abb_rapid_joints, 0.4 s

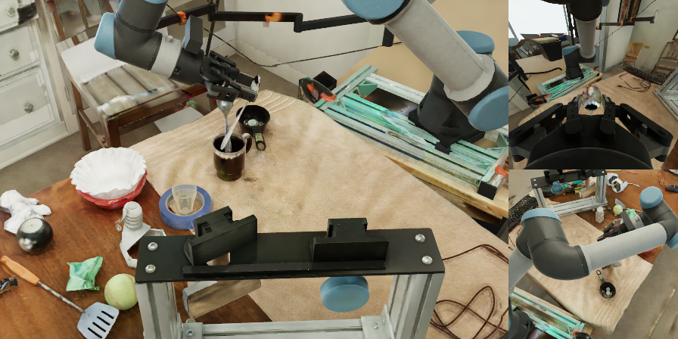R joints -207 -44 47 -30 -87 -179, 533 -104 237, -78 45 -44, 50 87 0, 42. Camera 1086 731 910, -42 -62 -67, -83 56 0
MoveAbsJ [-206.7,-43.8,46.9,-29.6,-86.9,-178.6], vmax, fine, tool0;
g_MoveTo 42.3;

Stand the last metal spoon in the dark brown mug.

MoveAbsJ [-206.8,-41.0,47.2,-30.7,-86.9,-178.8], vmax, fine, tool0;
g_MoveTo 2.3;
